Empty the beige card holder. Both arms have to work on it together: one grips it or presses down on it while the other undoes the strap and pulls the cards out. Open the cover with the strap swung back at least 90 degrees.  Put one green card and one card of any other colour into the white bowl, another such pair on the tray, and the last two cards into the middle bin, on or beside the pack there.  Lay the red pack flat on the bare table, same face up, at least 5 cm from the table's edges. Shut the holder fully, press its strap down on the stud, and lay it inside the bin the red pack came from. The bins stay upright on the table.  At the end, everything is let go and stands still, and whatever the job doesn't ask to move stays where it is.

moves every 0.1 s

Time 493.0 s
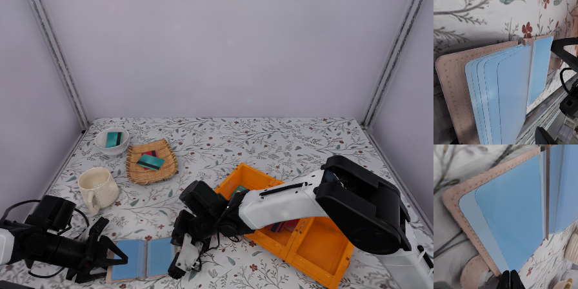C540 R466664347432572514429430512000 L438659328573568507568427510056

R504505499 L502499501
R504506499 L501499501
R504505499 L501498501
R504506499 L501498501
R504506499 L501499500
R504506499 L501499500
R504506499 L504494500
R504506499 L507489501
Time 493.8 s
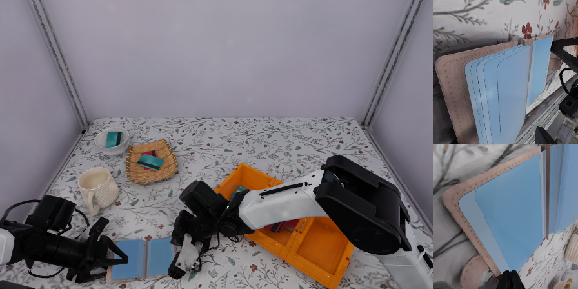C540 R466664347432572514429430512000 L439659328573568507568427510056

R504505499 L509484501
R504505499 L511480502
R504506499 L513475506
R504506499 L515471510
